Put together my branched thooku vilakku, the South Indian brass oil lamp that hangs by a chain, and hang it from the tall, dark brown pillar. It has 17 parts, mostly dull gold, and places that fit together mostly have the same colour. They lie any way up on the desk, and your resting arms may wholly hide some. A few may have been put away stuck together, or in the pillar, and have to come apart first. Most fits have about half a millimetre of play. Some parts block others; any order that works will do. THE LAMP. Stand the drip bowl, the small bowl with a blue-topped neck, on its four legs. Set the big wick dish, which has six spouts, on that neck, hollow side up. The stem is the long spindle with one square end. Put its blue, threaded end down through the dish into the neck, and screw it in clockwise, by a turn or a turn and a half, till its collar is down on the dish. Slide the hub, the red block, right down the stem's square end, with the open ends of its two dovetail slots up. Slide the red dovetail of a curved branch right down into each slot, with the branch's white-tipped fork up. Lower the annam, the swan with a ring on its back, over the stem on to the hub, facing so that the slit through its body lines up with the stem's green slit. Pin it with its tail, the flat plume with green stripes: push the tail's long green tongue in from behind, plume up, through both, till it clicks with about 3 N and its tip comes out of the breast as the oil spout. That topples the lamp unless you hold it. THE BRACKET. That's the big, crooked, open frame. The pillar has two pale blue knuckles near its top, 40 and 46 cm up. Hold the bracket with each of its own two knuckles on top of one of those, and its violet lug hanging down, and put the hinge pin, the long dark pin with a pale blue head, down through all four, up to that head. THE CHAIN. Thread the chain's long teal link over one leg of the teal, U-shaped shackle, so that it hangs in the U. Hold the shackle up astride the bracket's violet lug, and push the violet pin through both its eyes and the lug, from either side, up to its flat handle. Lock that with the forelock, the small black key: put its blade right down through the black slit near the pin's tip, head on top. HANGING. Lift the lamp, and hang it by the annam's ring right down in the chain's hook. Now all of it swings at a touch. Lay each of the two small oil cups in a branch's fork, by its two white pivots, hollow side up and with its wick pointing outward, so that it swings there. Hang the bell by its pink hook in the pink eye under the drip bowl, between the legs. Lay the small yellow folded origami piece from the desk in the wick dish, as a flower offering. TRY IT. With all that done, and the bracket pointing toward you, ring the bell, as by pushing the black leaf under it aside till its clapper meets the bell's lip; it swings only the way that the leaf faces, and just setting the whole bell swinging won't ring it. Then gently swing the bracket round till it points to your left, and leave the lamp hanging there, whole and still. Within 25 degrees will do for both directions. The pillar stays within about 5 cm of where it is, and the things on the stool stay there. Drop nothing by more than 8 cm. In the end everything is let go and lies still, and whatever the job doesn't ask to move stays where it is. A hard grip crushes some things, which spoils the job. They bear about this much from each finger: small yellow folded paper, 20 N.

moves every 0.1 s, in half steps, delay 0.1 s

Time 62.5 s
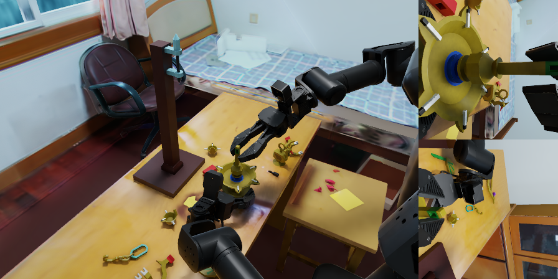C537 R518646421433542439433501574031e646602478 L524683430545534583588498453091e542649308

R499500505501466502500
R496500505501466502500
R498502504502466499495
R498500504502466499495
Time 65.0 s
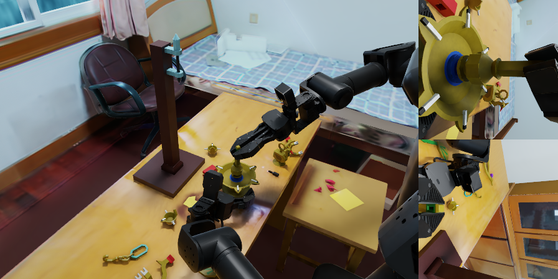C537 R517646423416541466463500593012e650603477 L524683430545534583588498453091e542649308

R501502502499536498500
R501502502502536499500
R503502501502534499500
R503502501500534500500
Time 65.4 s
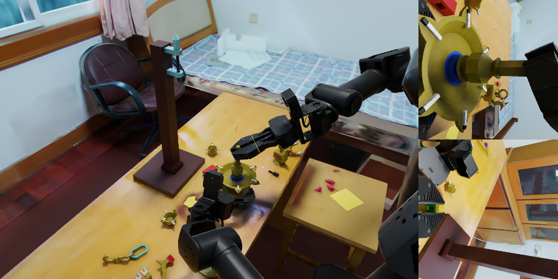C537 R517646424410542493493500600012e645609475 L524683430545534583588498453091e542649308

R501502502500536500500
R500502500500536500500
R500502500500536500500
R500502500498536501500
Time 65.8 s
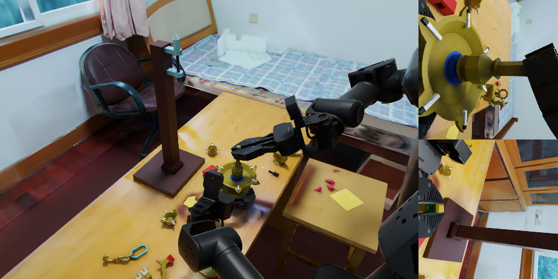C537 R517646425411542518520500598012e637617471 L524683430545534583588498453091e542649308

R500502500497536499500
R500502500499520498500
R500502496
Re504508495
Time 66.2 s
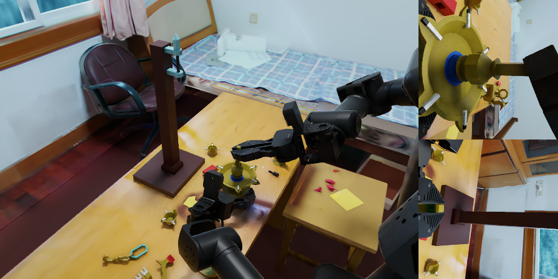C537 R517646425414542529532501595012e631623467 L524683430545534583588498453091e542649308

hold
hold
hold
hold
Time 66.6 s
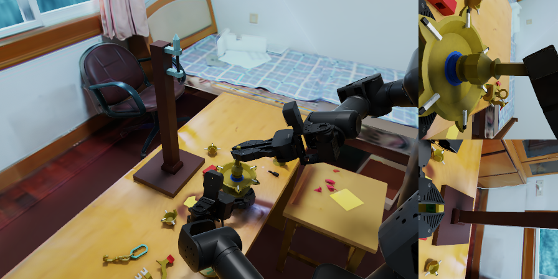C537 R517646425414542529532501595012e631624466 L524683430545534583588498453091e542649308

R500502500500500500520
R500500500500500500520
R500500500500500500515
R498498501500500500506
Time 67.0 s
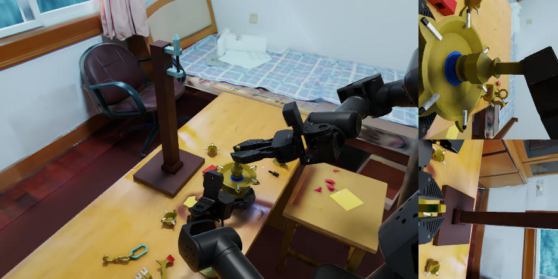C537 R517647425414543529532500595030e631624466 L524683430545534583588498453091e542649308

hold
hold
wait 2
R499500498500484500500
R500500496500468500500
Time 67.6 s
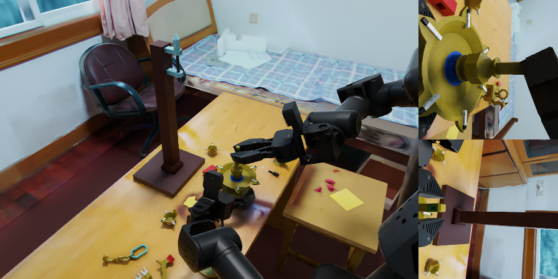C537 R516647423412543520523501597031e635620469 L524683430545534583588498453091e542649308

R504496507501466502500
R503496505501464502500
R502496508503464501500
R502496511503466501500
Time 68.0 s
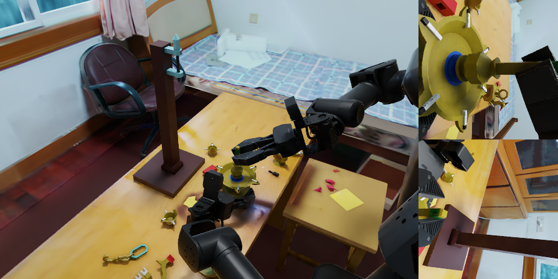C537 R517647422409542497498502600031e643613474 L524683430545534583588498453091e542649308

R500496512503466501500
R500498512503466501500
R500498512503466501500
R501498509503466501500
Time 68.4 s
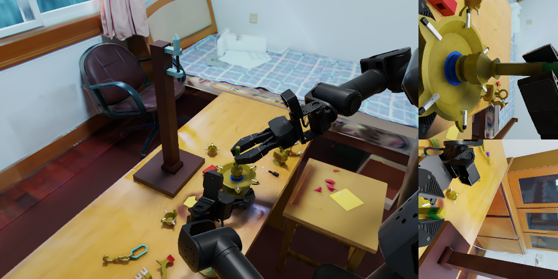C537 R517647421415542469467502594031e649605477 L524683430545534583588498453091e542649308

R499496510504466502500
R499496510501464502500
R499498510501464502500
R496498509503466501500
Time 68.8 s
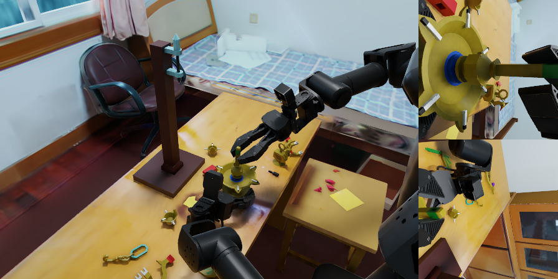C537 R518647421425542449444501583031e649603477 L524683430545534583588498453091e542649308

R498500504501466502500
R498498504501464502500
R499504503502464499500
R497498502501464502500
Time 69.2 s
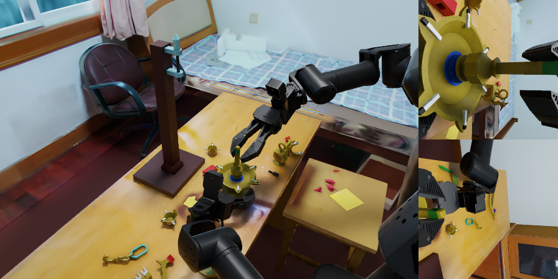C537 R519646420444542428421501562031e642604477 L524683430545534583588498453091e542649308

R497500502501464502495
R498502504500464500495
R497500502500464500492
R497502502501464502494
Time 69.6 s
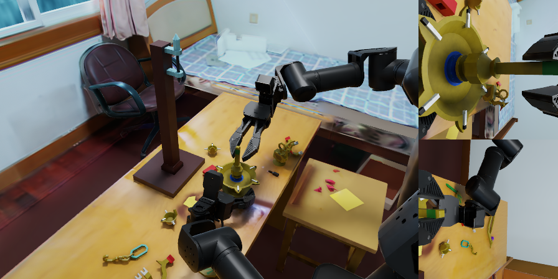C537 R520646420466542415407501537025e632606476 L524683430545534583588498453091e542649308

R494500501501480502483
R492502502502496499485
R501502502502500499490
hold
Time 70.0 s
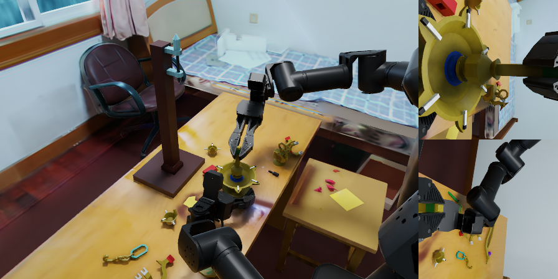C537 R519646420471542414405500532013e627606475 L524683430545534583588498453091e542649308

hold
hold
R498502501500516500505
R497504502500534500500
R501502502500538500500
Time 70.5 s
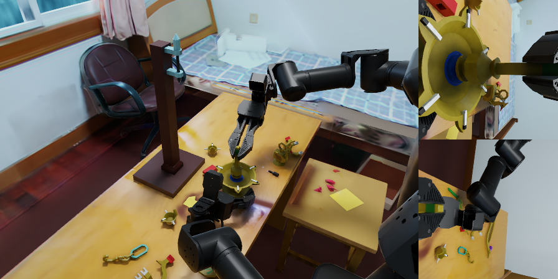C537 R518646421457542420412500547013e633605476 L524683430545534583588498453091e542649308

R503502501500536500500
R503502501499536498500
R503502501499538498500
R503502501500538500500
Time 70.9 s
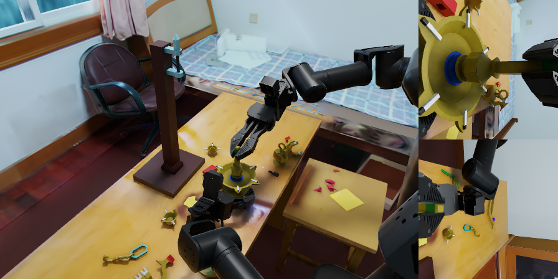C537 R517646421436542435429500570013e644603477 L524683430545534583588498453091e542649308

R505502501500536500500
R504502502500536500500
R503502501499536498500
R503502501501536497500
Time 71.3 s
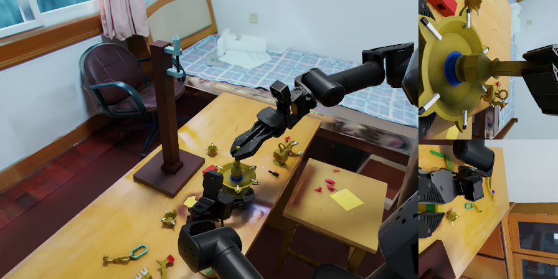C537 R517646422421542455451501587012e649603477 L524683430545534583588498453091e542649308

R503502501502536499500
R502502503500538500500
R502502503500538500500
R501502502500536500500
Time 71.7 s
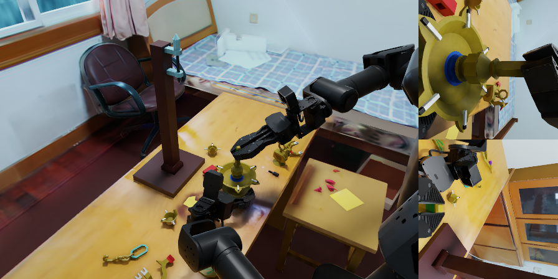C537 R517646424411542480478500597012e649606476 L524683430545534583588498453091e542649308

R500502500499536498500
R500502500499538498500
R502502499500536500500
R502504499500536500500
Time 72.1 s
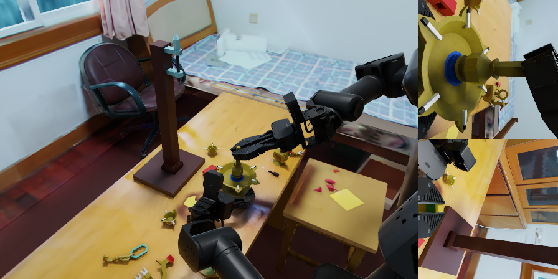C537 R517646425409542505506500600012e642614473 L524683430545534583588498453091e542649308

R502504499498536501500
R502504499497538499500
R500504500499538498500
R498502497500520500500
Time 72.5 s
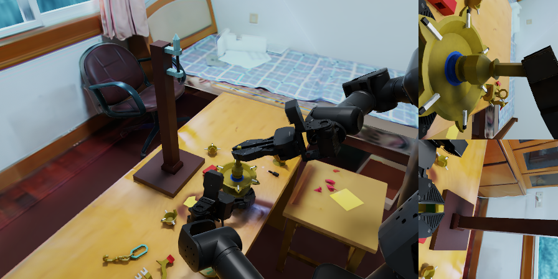C537 R517647426414542528530500595012e635621468 L524683430545534583588498453091e542649308

R497502495
hold
hold
R500502500499500498520
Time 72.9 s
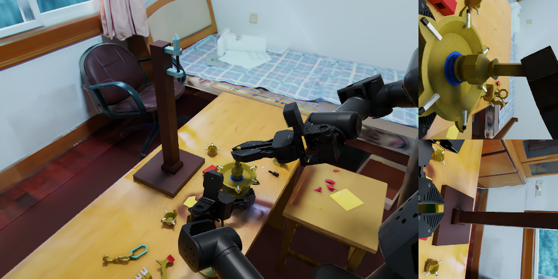C537 R517647425414542529532500595012e632624466 L524683430545534583588498453091e542649308

R500502500499500498520
R500500500500500500515
R500498500500500500506
hold
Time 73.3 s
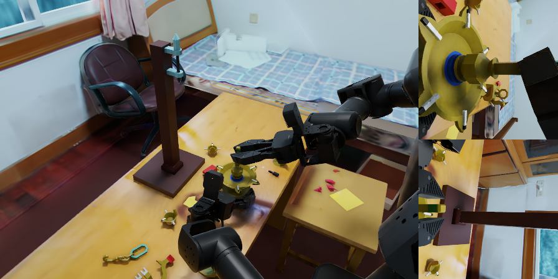C537 R517647425414542529532500595031e632624466 L524683430545534583588498453091e542649308

hold
hold
hold
R499500498498484501500
R499500494498468501500
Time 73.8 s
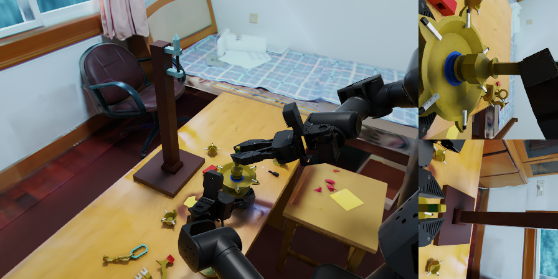C537 R517647423412543523526502597031e634622468 L524683430545534583588498453091e542649308

R502500508503466501500
R501498506503464501500
R502498511503464501500
R502496511503466501500
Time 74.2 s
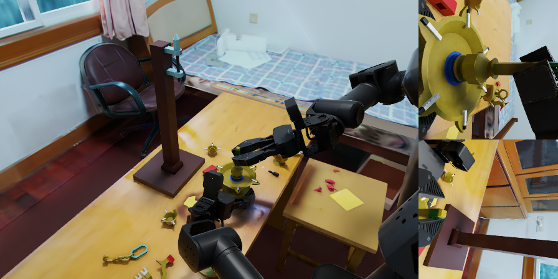C537 R517647422409542497498502600031e643613473 L524683430545534583588498453091e542649308

R502498511503466501500
R501500509503464501500
R500500512503466501500
R500500512503466501500
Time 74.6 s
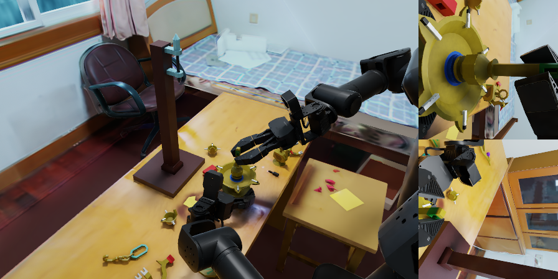C537 R517647421413542472470501595031e649606476 L524683430545534583588498453091e542649308

R499498510503464501500
R499498510502466499500
R497498511501466502500
R498498508501464502500
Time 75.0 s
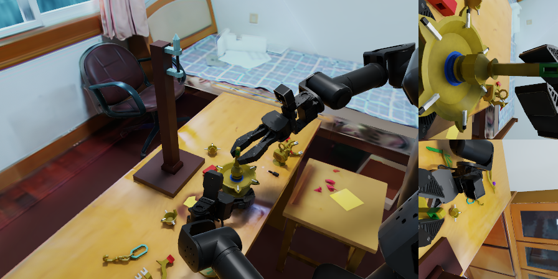C537 R518647421426542447442501581031e648603477 L524683430545534583588498453091e542649308

R499502505500464500500
R498500504501464502500
R498502504503464501500
R498502504502466499500
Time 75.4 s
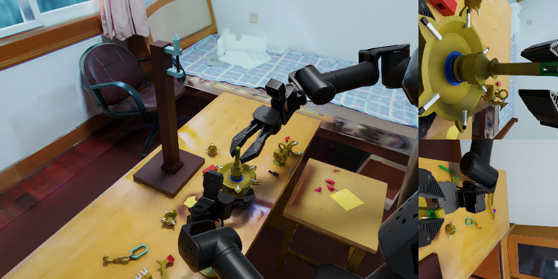C537 R519647420442542430423500564031e643604477 L524683430545534583588498453091e542649308

R498500504500464500495
R499502503500464500495
R498504504500464500492
R498502501501464502494
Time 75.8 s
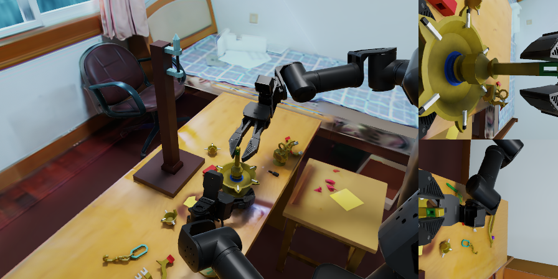C537 R520647420466542416407501537025e632606475 L524683430545534583588498453091e542649308

R495502503501480502483
R495502503500496500485
R501504502502500499490
R503504501
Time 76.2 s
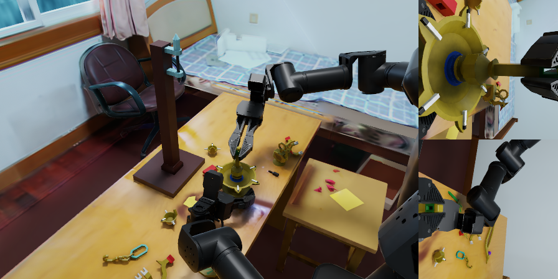C537 R519646420470542414405500533012e626607474 L524683430545534583588498453091e542649308

R503504501
R501504502
R499504503500516500500
R498504504500532500500
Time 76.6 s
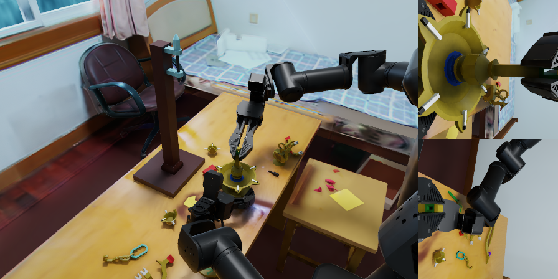C537 R518647420463542417408500540013e631606475 L524683430545534583588498453091e542649308

R502504503499538498505
R502504503499538498500
R504504502502538499500
R503504501502538499500
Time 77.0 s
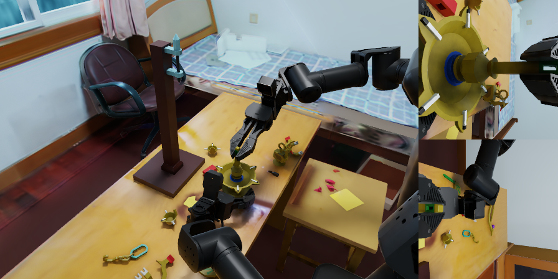C537 R517647421441542431424500565013e641604477 L524683430545534583588498453091e542649308

R504504502499536498500
R504504502499536498500
R504504502501538497500
R504504502502536499500
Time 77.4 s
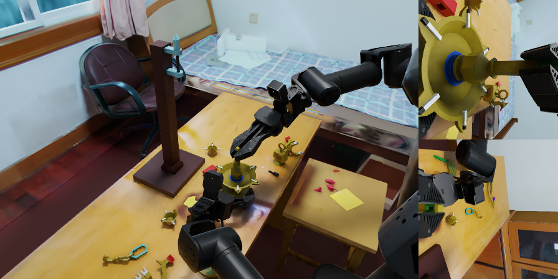C537 R517647422426542447442501582012e648603477 L524683430545534583588498453091e542649308

R504502502500536500500
R502504503499538498500
R504504502499536498500
R503504501500536500500
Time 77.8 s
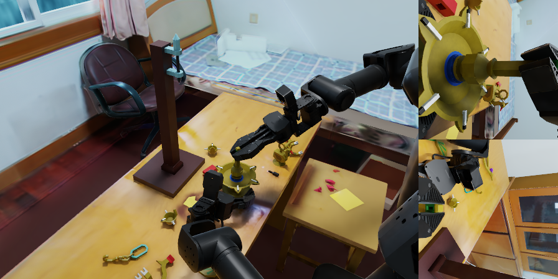C537 R517647423414542470467501595012e650605477 L524683430545534583588498453091e542649308

R503504501502536499500
R502502499501536497500
R500502500499536498500
R502502499500536500500
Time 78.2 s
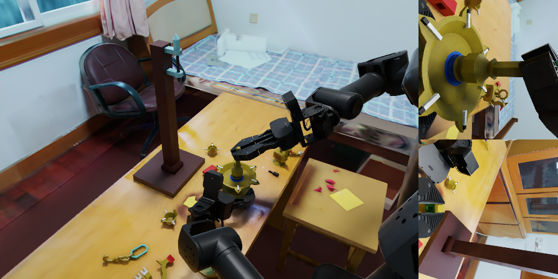C537 R517647424409542495495500600012e645611474 L524683430545534583588498453091e542649308

R502502499500538500500
R502502499498538501500
R500504500498536501500
R499504498499536498500
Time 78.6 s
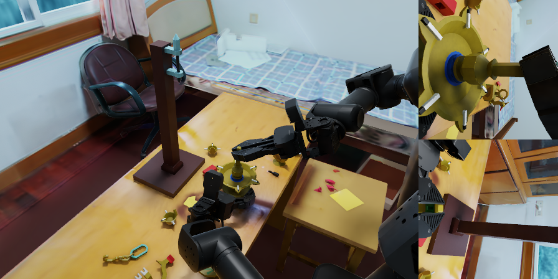C537 R517647426412542524527500596012e636621469 L524683430545534583588498453091e542649308

R498504497499520498500
R499504494
R500504500
R500504500
